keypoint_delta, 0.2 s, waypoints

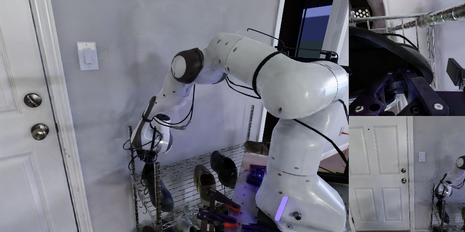R -153 638 974, -28 93 25, -32 -33 89, 49. Camera 471, 0 34 94, 100 0 0

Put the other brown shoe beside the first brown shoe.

R518433482514503489514507500
